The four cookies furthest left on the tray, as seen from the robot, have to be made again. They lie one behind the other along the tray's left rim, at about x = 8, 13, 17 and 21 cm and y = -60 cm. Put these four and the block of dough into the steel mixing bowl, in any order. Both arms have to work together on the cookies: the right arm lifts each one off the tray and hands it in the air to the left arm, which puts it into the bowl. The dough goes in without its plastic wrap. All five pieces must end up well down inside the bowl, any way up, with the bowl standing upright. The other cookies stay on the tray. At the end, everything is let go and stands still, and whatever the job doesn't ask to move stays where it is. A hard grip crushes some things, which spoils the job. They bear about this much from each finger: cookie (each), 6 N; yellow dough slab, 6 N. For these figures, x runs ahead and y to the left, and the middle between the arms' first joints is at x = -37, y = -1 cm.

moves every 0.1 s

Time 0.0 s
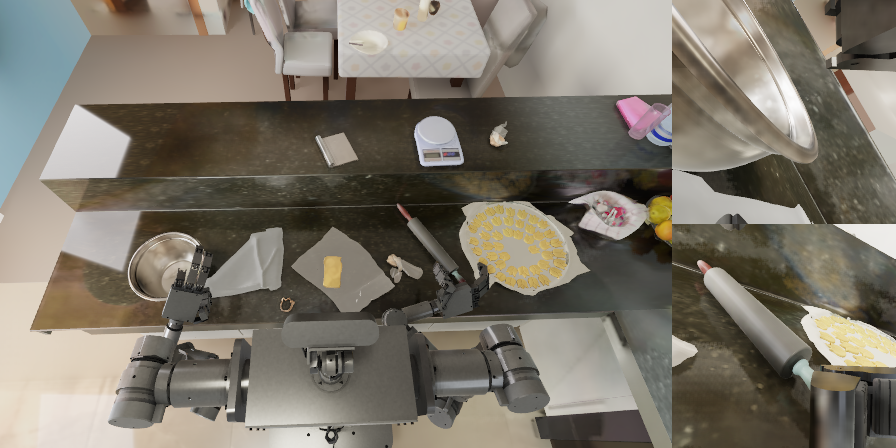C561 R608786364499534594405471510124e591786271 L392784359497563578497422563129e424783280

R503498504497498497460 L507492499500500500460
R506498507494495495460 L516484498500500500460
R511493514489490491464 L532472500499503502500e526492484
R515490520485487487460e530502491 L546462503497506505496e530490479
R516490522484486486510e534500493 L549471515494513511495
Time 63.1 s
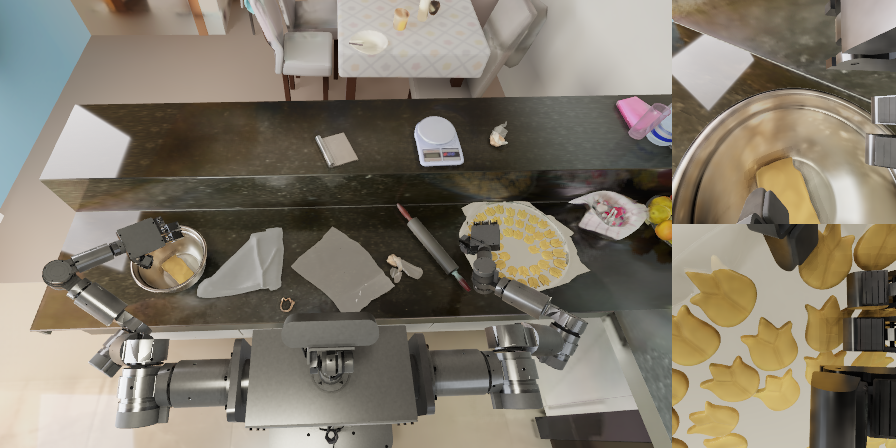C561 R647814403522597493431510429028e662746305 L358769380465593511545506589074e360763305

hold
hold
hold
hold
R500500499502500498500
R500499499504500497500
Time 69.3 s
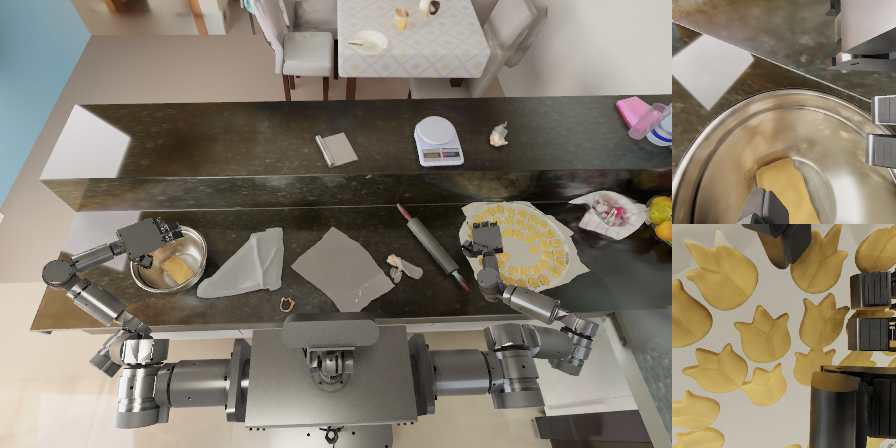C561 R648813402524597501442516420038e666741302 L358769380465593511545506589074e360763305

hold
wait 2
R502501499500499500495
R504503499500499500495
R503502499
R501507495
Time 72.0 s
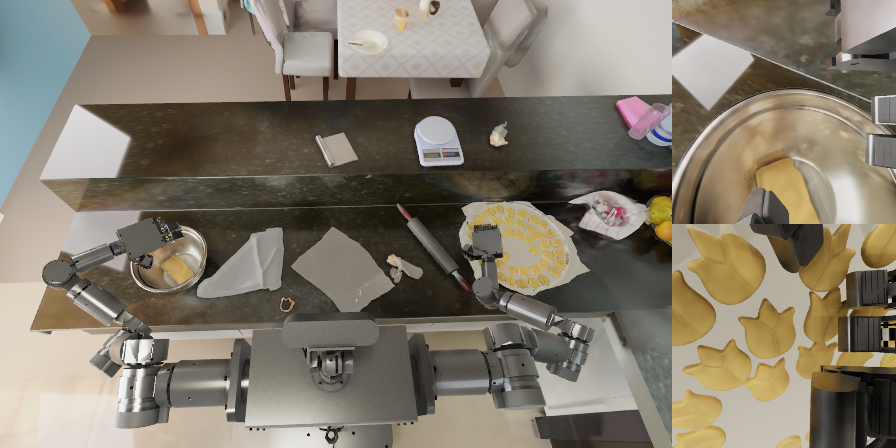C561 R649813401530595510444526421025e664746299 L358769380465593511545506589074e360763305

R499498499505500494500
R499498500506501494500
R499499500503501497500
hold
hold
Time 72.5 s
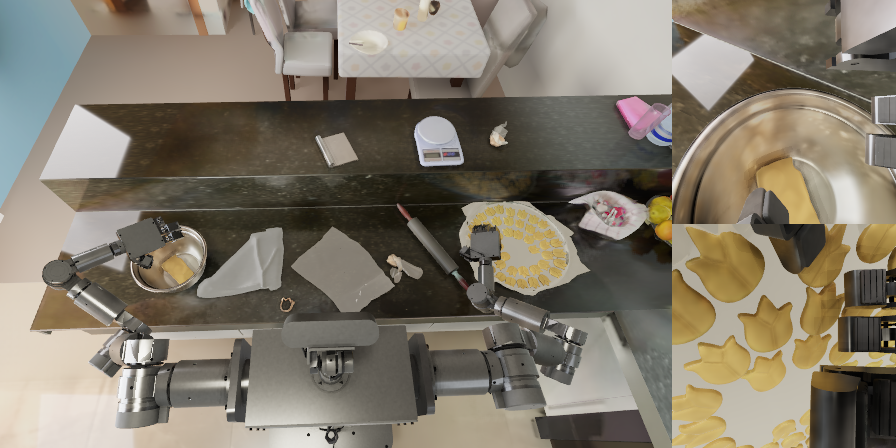C561 R649812401536592515445535424024e663749298 L358769380465593511545506589074e360763305

hold
hold
R500493500500499500518
R500486500500500500518
R500488501494498504509
R501492503488495509500
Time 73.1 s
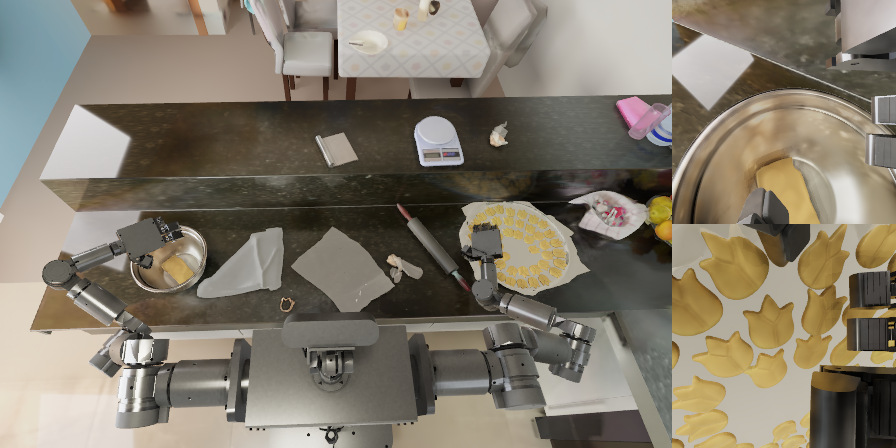C561 R649810400532594509446525420039e666744299 L358769380465593511545506589074e360763305

R503495504489495508500
R503499503491495506500
R501502502496497504500
R501503501
R500502500
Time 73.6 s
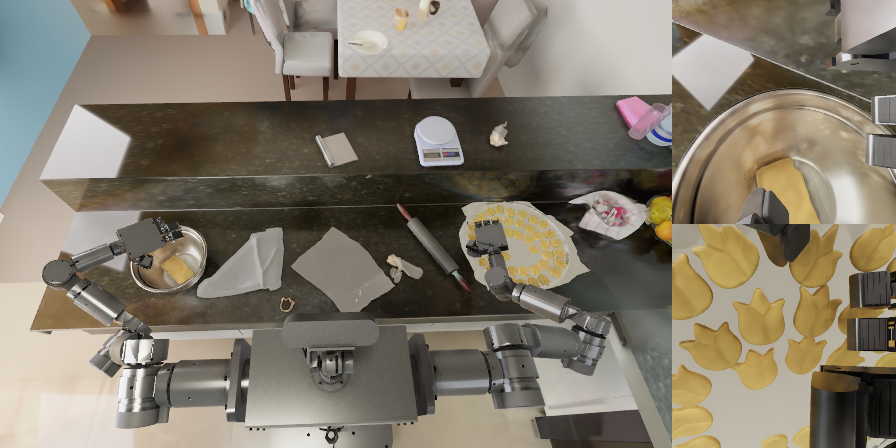C561 R649810402524597501449513415040e669734301 L358769380465593511545506589074e360763305

hold
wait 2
R501502501499501500500
R501505501
R500505500
R500505500
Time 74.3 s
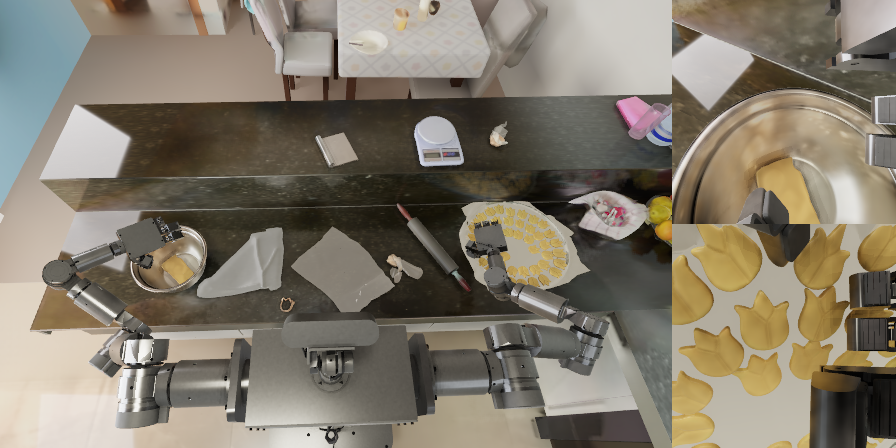C561 R650812402524597500448512415040e668735301 L358769380465593511545506589074e360763305

R500504500
R500504500
R500503500
R500502500
hold
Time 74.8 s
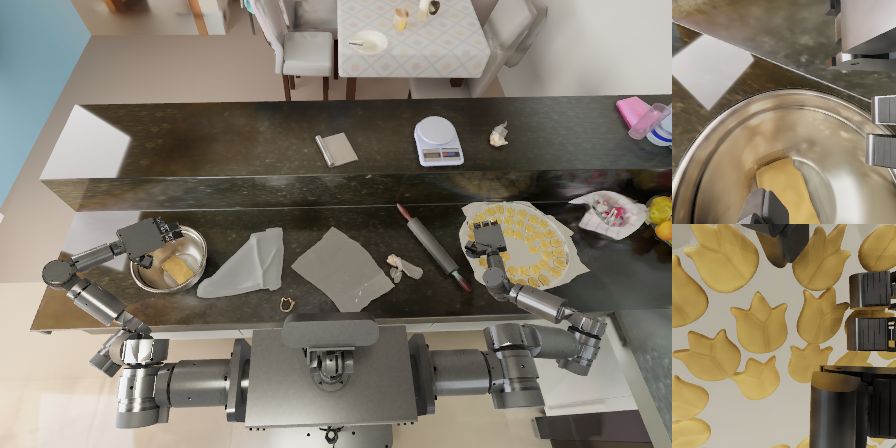C561 R649813402524597500449513415039e668737301 L358769380465593511545506589074e360763305

hold
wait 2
R500502498500501500494
R499503496500501500494
R499502498
hold
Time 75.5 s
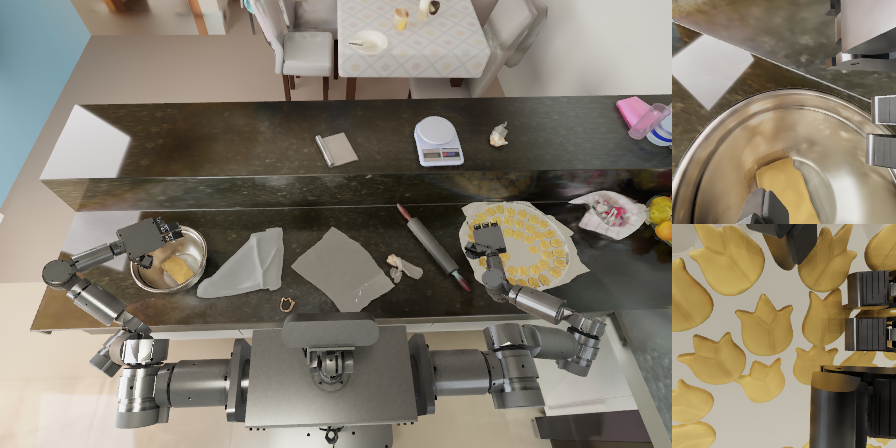C561 R649814401524597500448513416032e668738301 L358769380465593511545506589074e360763305

hold
hold
R499501500500500500492
R499501500500500500492
hold
hold
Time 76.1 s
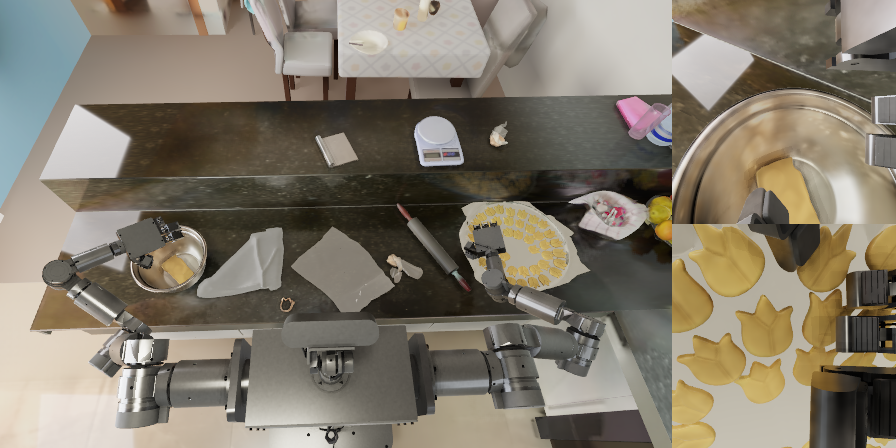C561 R649814401524597500448513416026e667738301 L358769380465593511545506589074e360763305

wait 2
R500500500503500500500
R500499499505500500500
R500499499507499499500
R500499499509499499500
R500499499505500499500
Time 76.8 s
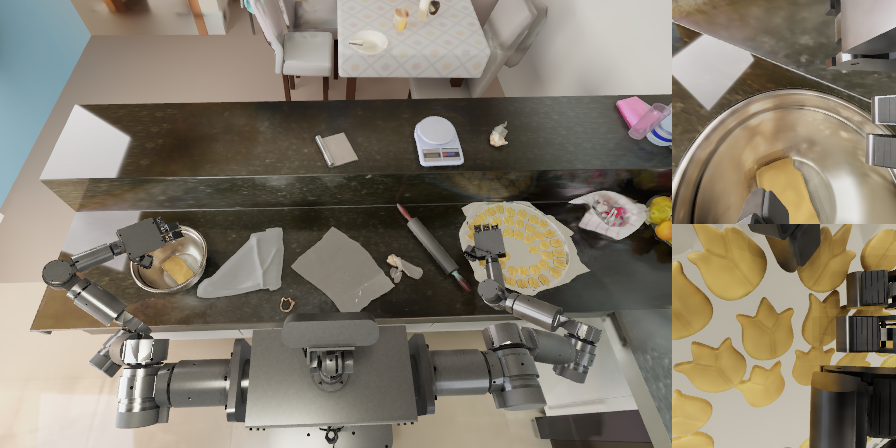C561 R649814401524597511448522417026e667742298 L358769380465593511545506589074e360763305

hold
hold
hold
R500498500503500499500
R500497500505500498500
R500499500503500499500
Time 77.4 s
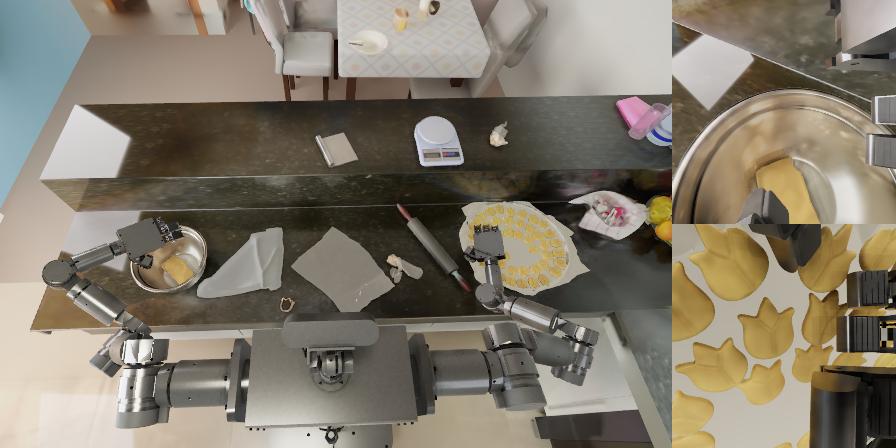C561 R649813401525596515449527418026e666744297 L358769380465593511545506589074e360763305

hold
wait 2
R501499501
R501498502501500499500
R501498503502500497500
R502499504502500496500
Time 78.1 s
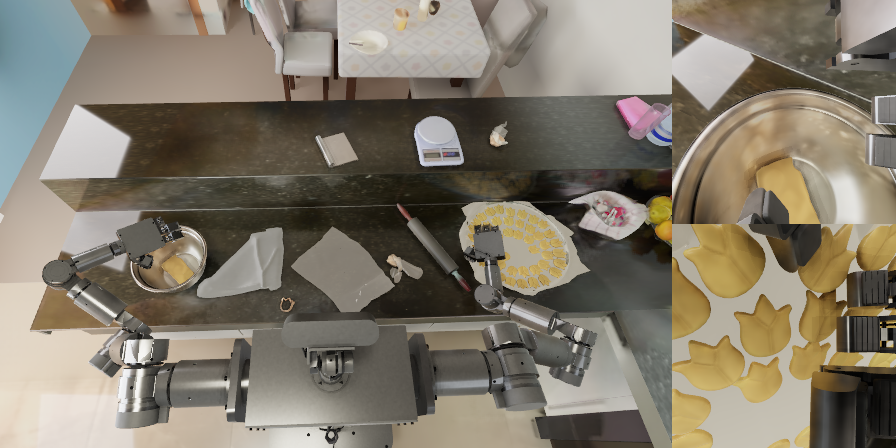C561 R649813401527595517449529419026e665746296 L358769380465593511545506589074e360763305

R501500503
hold
hold
hold
R502499502500501498500
R503498503500501497500
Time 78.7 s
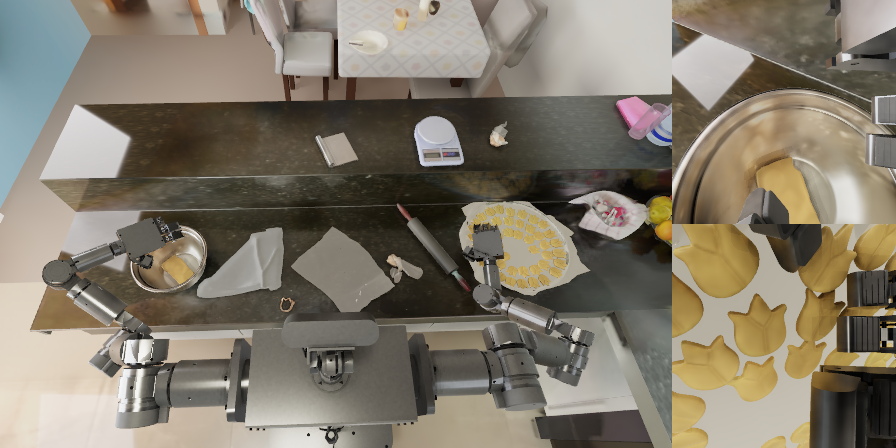C561 R649813402530594517450531419026e665747297 L358769380465593511545506589074e360763305

R504498503500501496500
R505498502501501495500
R504498502501498496500
R502500501501494496500
R501500501501496498500
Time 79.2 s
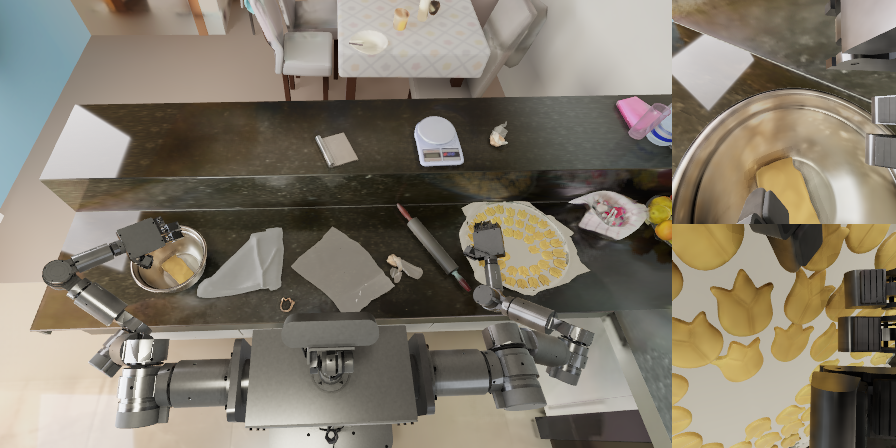C561 R652811404537591521455537419025e665747297 L358769380465593511545506589074e360763305

hold
hold
hold
R500494500500500500517
R500488500500500500517
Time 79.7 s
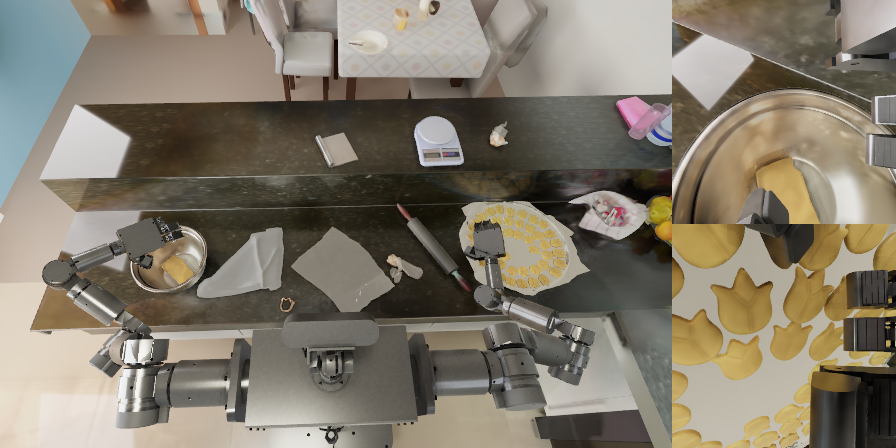C561 R652810404537591521455537418036e665745298 L358769380465593511545506589074e360763305

R497491501493502505507
R495495501487504510500
R494499501487504511500
R495502501488503509500
R497503501494502505500
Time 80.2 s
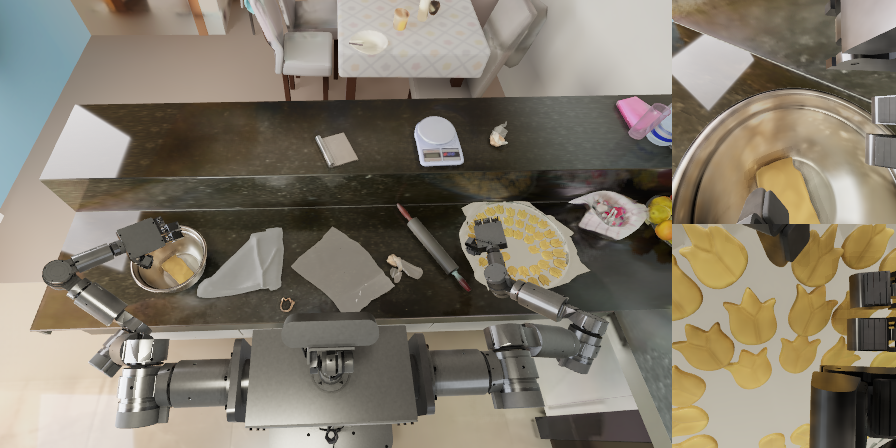C561 R649809404524597500447513416040e668736302 L358769380465593511545506589074e360763305

R499502501
hold
hold
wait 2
R501503500500498500500
R501506499501496500500
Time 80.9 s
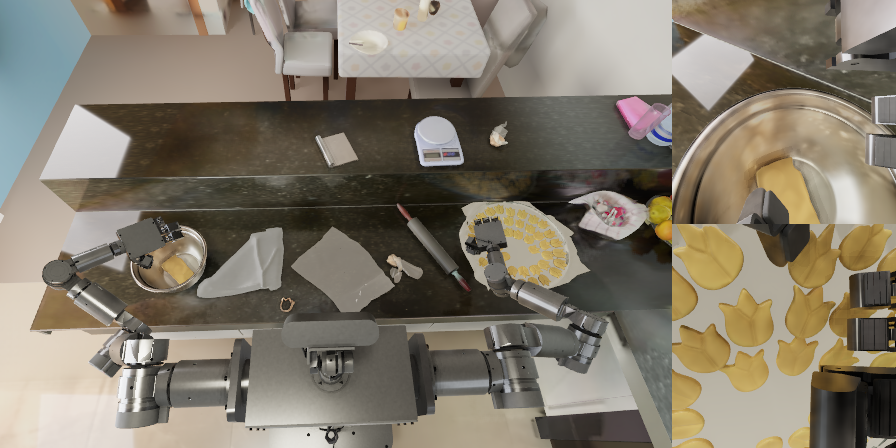C561 R649810404523597501449513415040e668736302 L358769380465593511545506589074e360763305

R501507499500497500500
R500507499
R500505500
R500504500
R500503500
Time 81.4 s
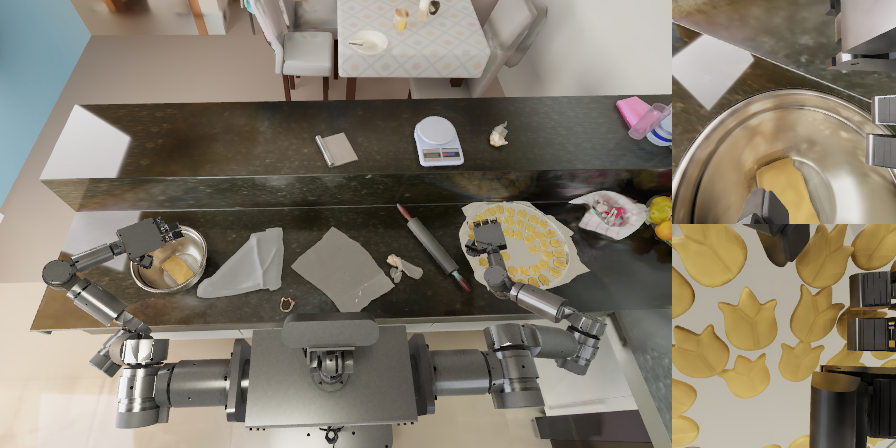C561 R650813404524597501450513414040e667737301 L358769380465593511545506589074e360763305

R500502500
hold
hold
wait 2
R499502498500500500494
R498503496500500500494
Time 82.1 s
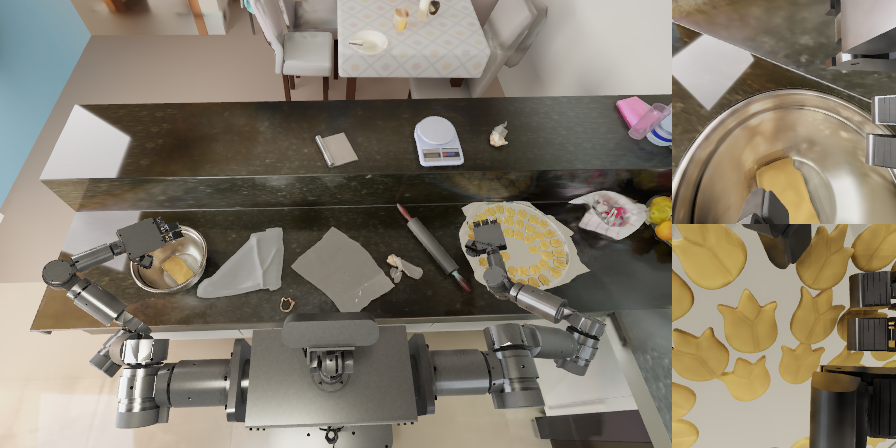C561 R650813404523597501450513414035e667738301 L358769380465593511545506589074e360763305

R499502498
hold
hold
hold
R499501500500500500492
R499501500500500500492
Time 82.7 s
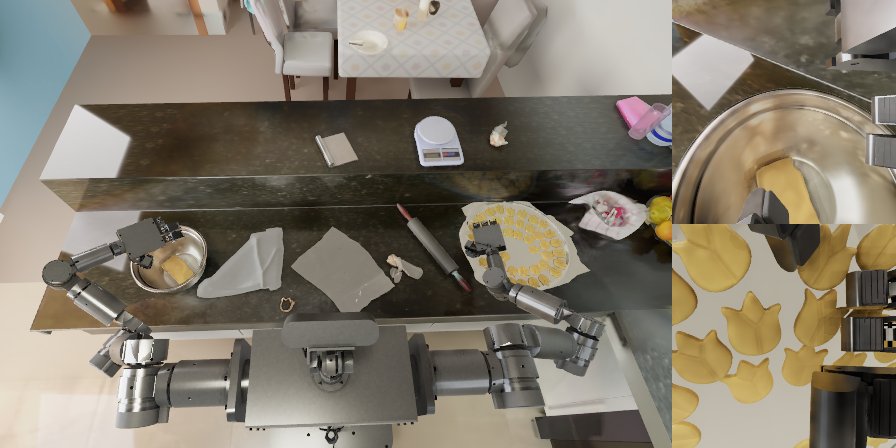C561 R649814403524597501450513414027e667738301 L358769380465593511545506589074e360763305

hold
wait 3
R500499500
R500497500
R500497500
R500497500
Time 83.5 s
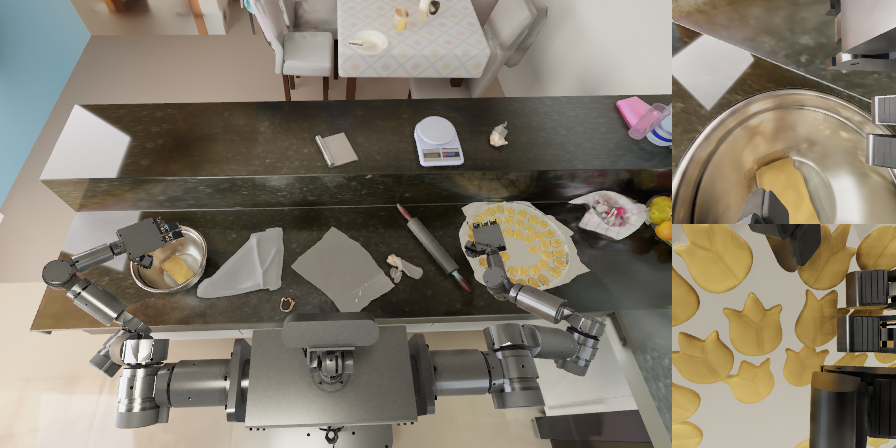C561 R649814403524597501450513414026e667738301 L358769380465593511545506589074e360763305

R500496500
R500496500
R500497500
R500497500
R500497500
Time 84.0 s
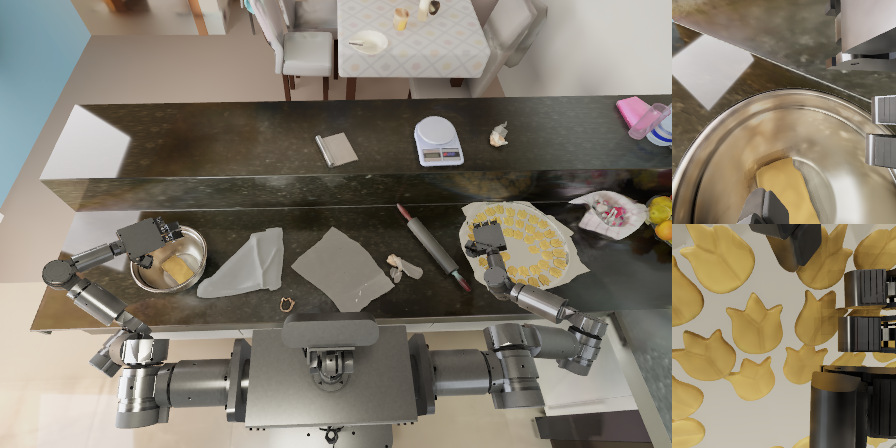C561 R649812403523597500450512414026e668736301 L358769380465593511545506589074e360763305

R500496500
R500498501
hold
hold
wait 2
R500495499501501500517
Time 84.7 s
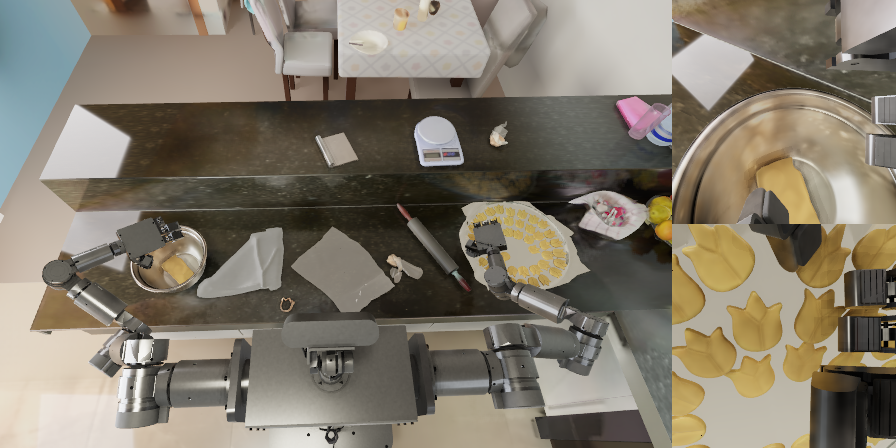C561 R649811403523597501450513414030e668736301 L358769380465593511545506589074e360763305

R499492498500502500517
R500497499500502500507
R500503500
R500502500
hold
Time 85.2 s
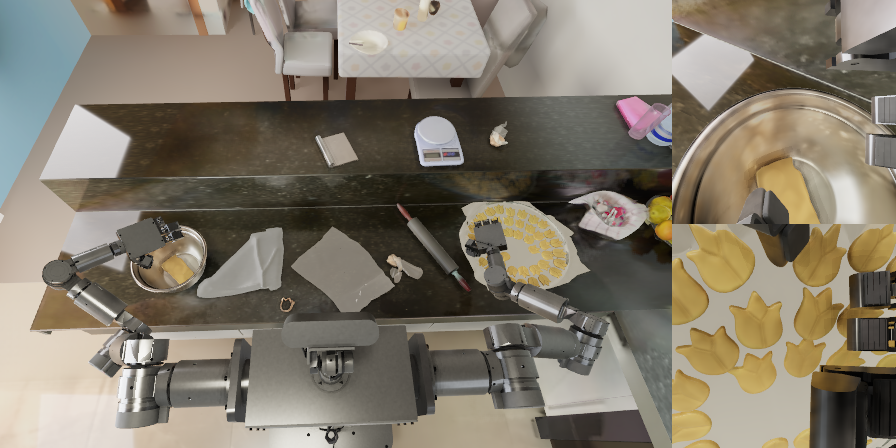C561 R649810402524597501448513416040e668736301 L358769380465593511545506589074e360763305

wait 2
R500503501
R500505501
R500505500
R500504500
R500504500
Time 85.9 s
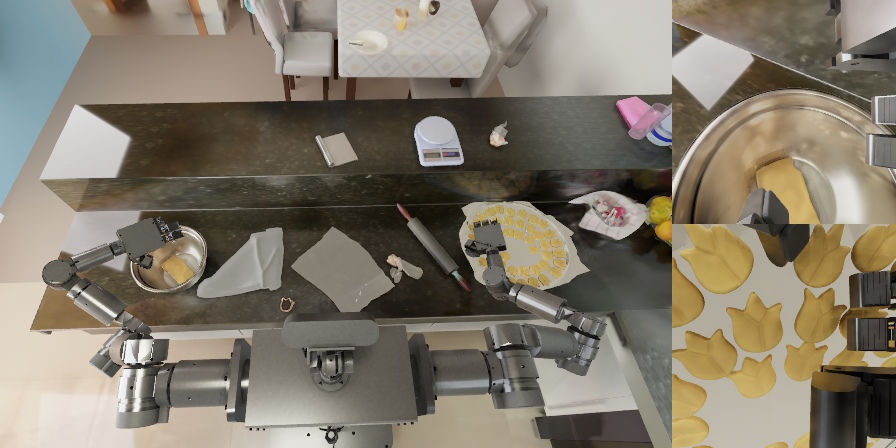C561 R649812403524597501448513416040e667737301 L358769380465593511545506589074e360763305

R500504500
R500503500
R500502500
hold
hold
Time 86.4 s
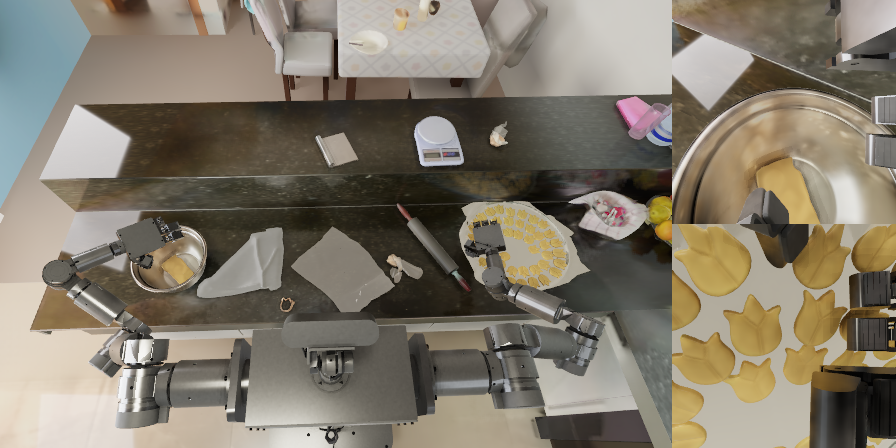C561 R649813403523597501448514416040e667738301 L358769380465593511545506589074e360763305

hold
hold
R498502498500500500494
R498503495500500500494
R499502497
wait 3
R499501500499500500492
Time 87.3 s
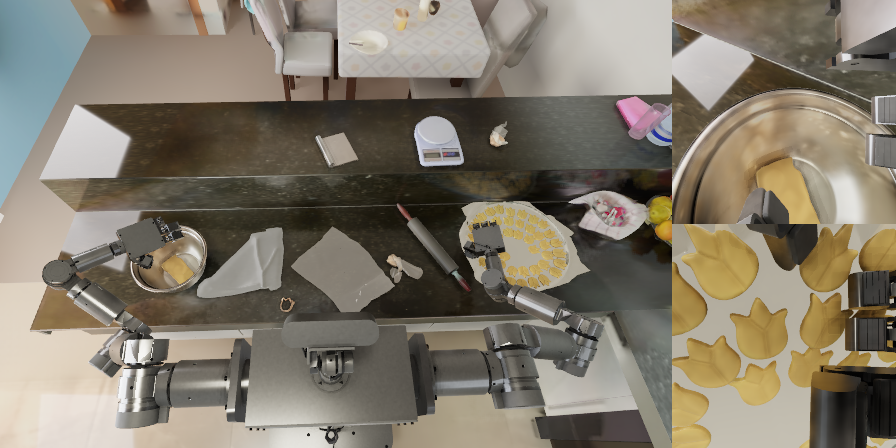C561 R649814402524597501448514416030e667739301 L358769380465593511545506589074e360763305

R499502500499500500492
hold
hold
hold
hold
R500500499502500499500
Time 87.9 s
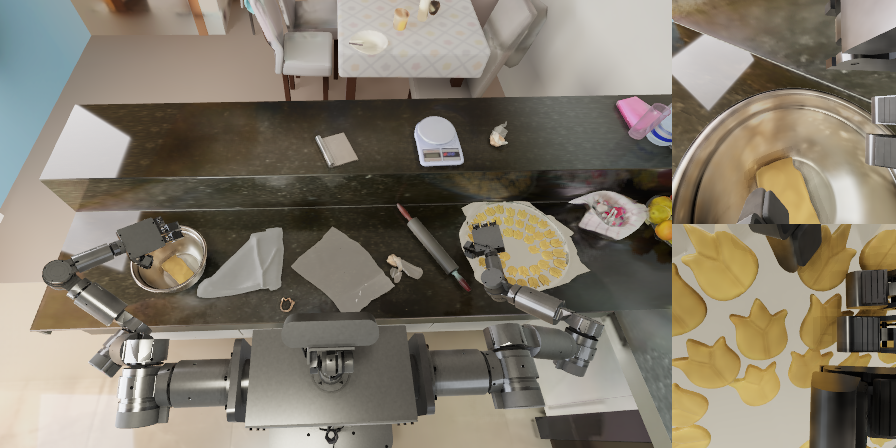C561 R649814402524597502448514416026e667739301 L358769380465593511545506589074e360763305

R500499499504500498500
R500500499504499498500
R500499500505500498500
R500499500506496497500
R499499501506492498500
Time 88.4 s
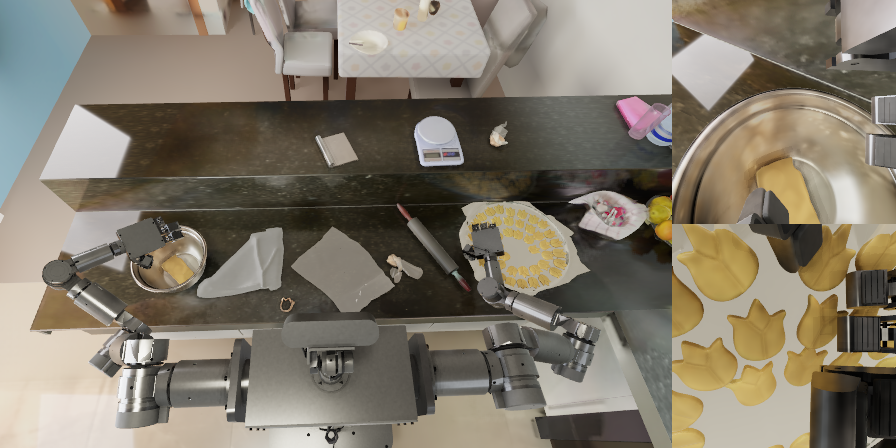C561 R648814402527596511452523415026e666742298 L358769380465593511545506589074e360763305

R500498501505491498500
R500498502505491498500
R500498503505491498500
R501499504505490498500
R501499502503494498500
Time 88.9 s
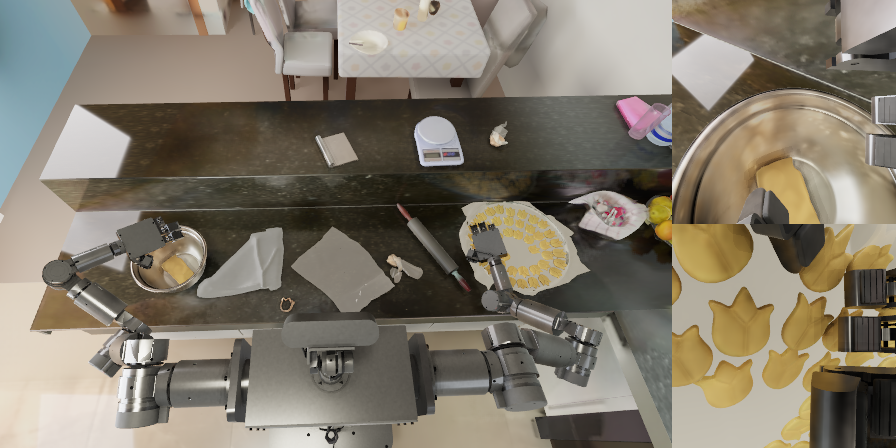C561 R648813403525594523467531411024e667742296 L358769380465593511545506589074e360763305

hold
hold
hold
R499495500500500500518
R500489500500500500518
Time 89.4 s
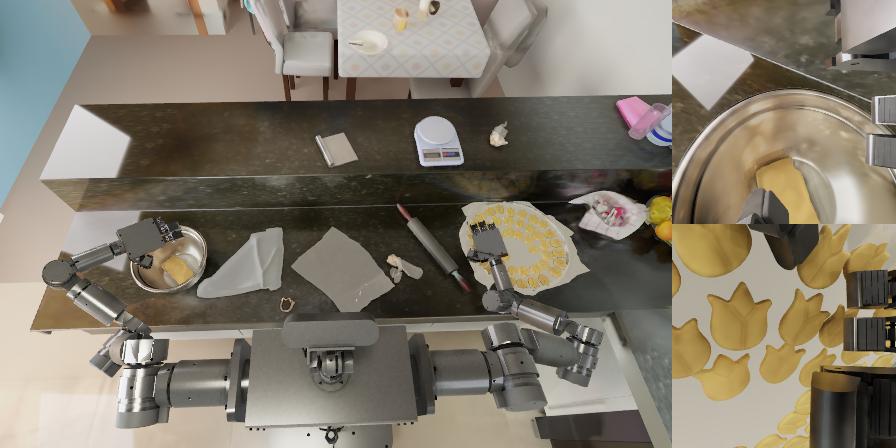C561 R648812403526594523468531411035e667742296 L358769380465593511545506589074e360763305

R501490504502503504509
R502493508503505507500
R502497510503507510500
R503499512504509512500
R503500512504508512500
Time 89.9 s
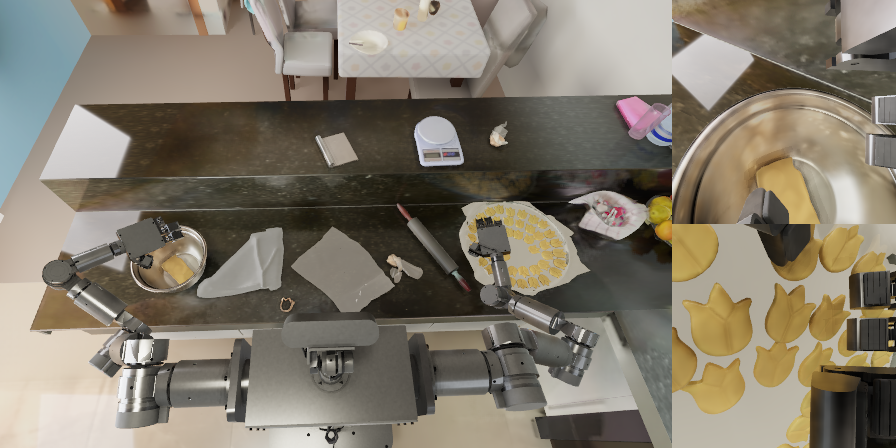C561 R650810408513596525453528417039e666745296 L358769380465593511545506589074e360763305

R503500511504507511500
R501503506502504505500
R500505502
R500504501
R500503500
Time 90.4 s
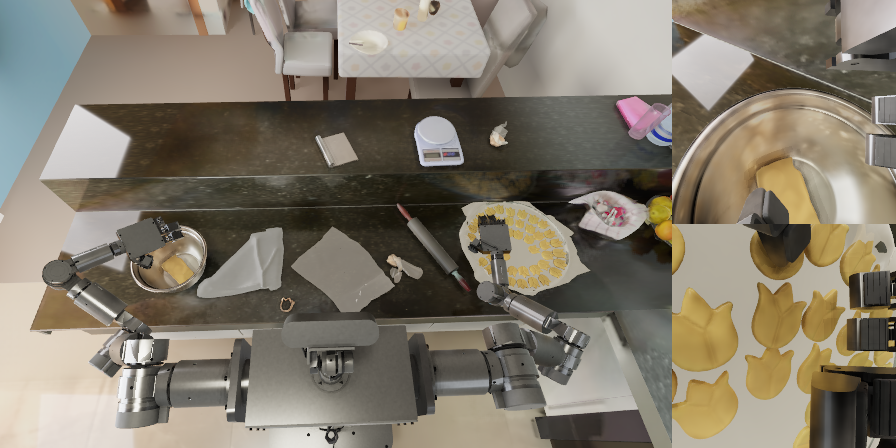C561 R650811411507596528446527420039e663750297 L358769380465593511545506589074e360763305

R498502499500504500500
R496500499501508500500
R495500500501510501500
R494500500500511501500
R494500499500509501500
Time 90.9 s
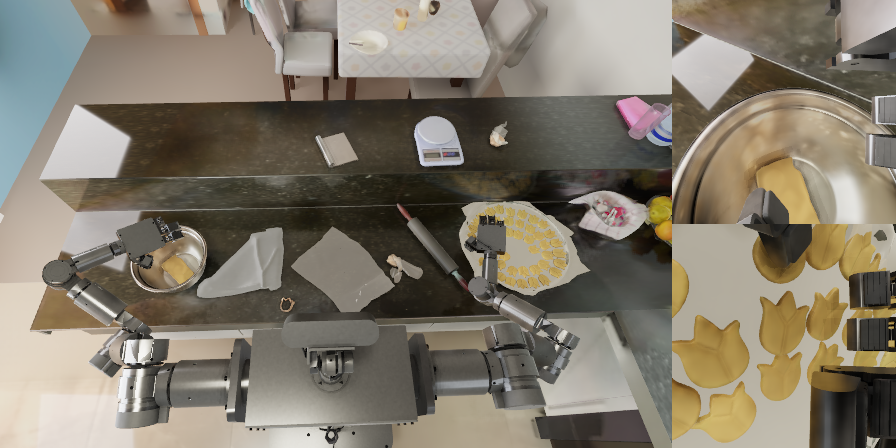C561 R649811410512596526434528430038e659755298 L358769380465593511545506589074e360763305

R494501499500507501500
R498499499500504501500
R500497500
R502493499
R503489499
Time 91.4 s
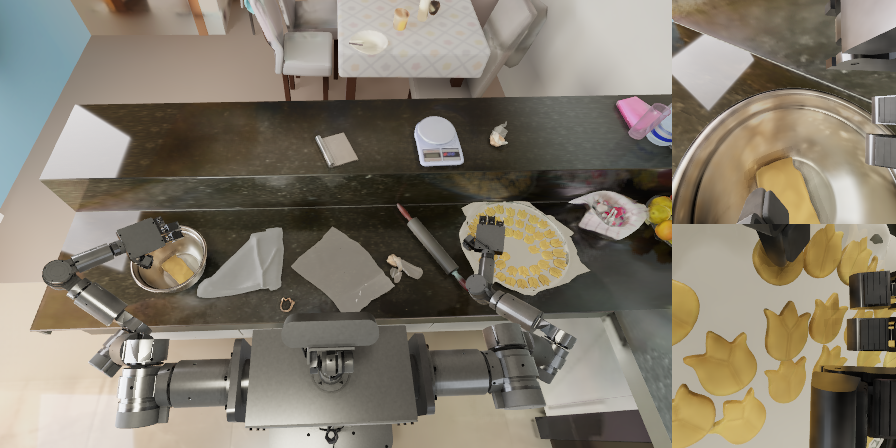C561 R648810410512596525431526433039e658756298 L358769380465593511545506589074e360763305

R502493500
R501498500
hold
hold
hold
R499499493494500498520
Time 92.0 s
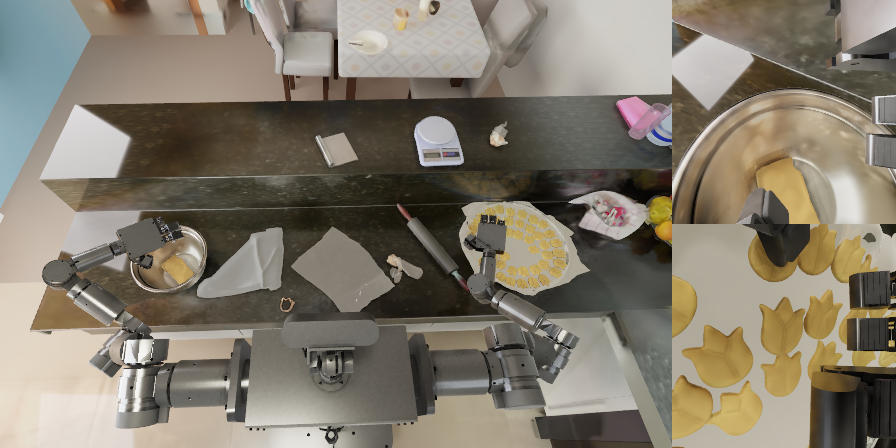C561 R649808409513596524431526433045e659753298 L358769380465593511545506589074e360763305

R498498485488501497520
R496497481484501497508
R495497478481501497500
R496497477481501497500
R496497477481501497500
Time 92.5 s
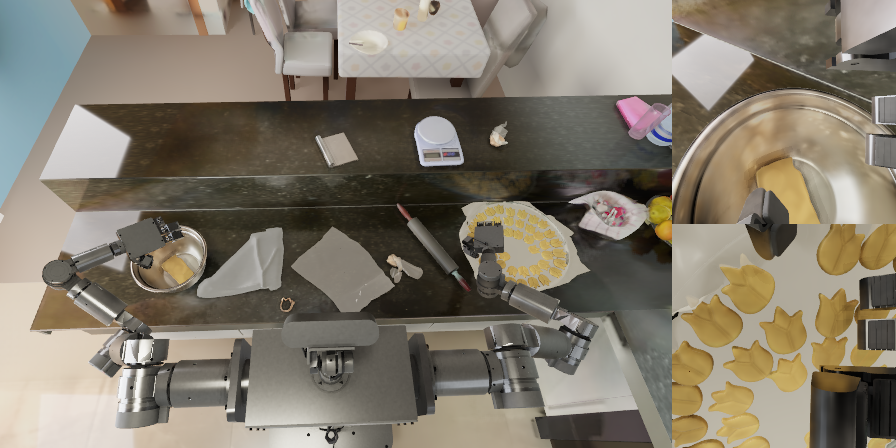C561 R647808397522597491431509428059e665741302 L358769380465593511545506589074e360763305

R496497481483501498500
R497497485487501499500
R498503492493501499500
R499509499
R500505500
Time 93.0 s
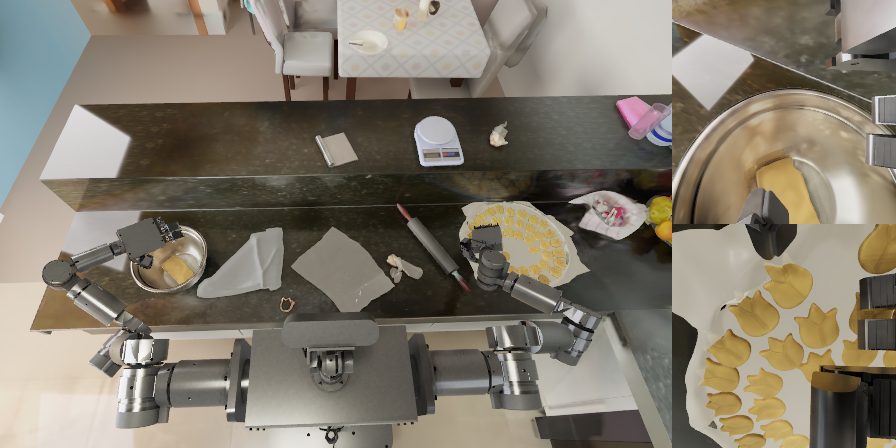C561 R646808393524594476430499428059e665737306 L358769380465593511545506589074e360763305

hold
hold
hold
R499502501
R499504502
R500504501
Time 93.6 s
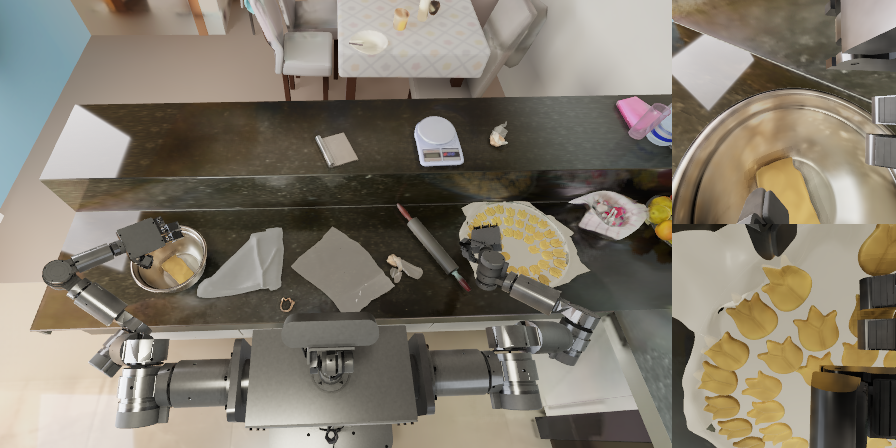C561 R646809393524594476431499428059e665738307 L358769380465593511545506589074e360763305

R500504500
R500504500
R500503500
hold
hold
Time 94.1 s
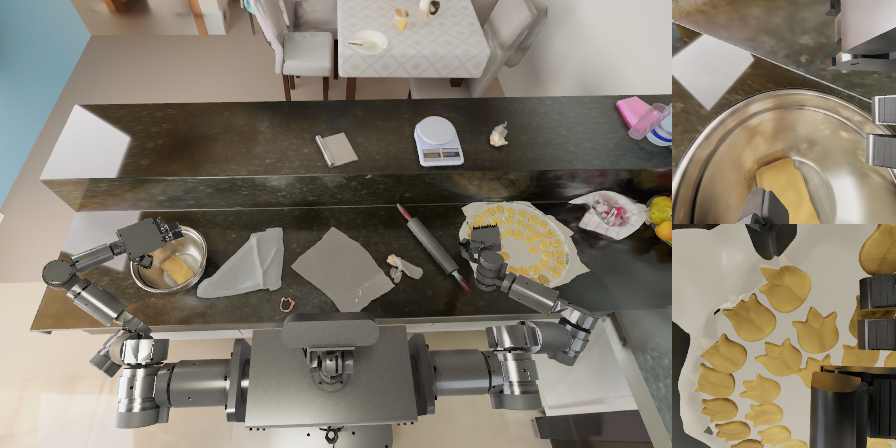C561 R646810393525594476431500428059e665738307 L358769380465593511545506589074e360763305

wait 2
R498500500501500501500
R497499500501500502500
R497500500500500503500
R496500501500500504500
R496500501500500504500
